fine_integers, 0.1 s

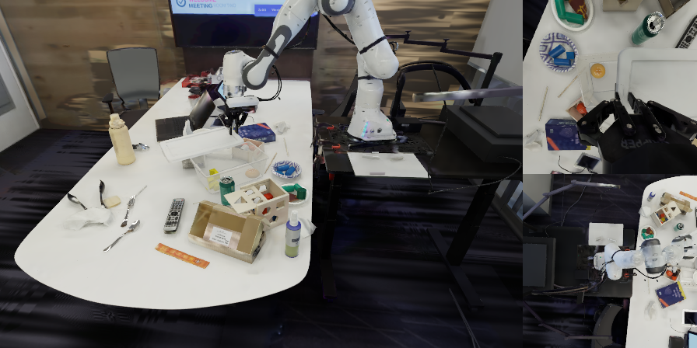R 612 116 234, 3 8 -100, 87 49 7, 25. Camera 416 1377 838, 5 -83 -55, -100 -5 0
61244,11635,23400,-15664,-26995,-1377,2523

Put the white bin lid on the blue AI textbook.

59672,8594,32061,-16249,-26899,-1431,0
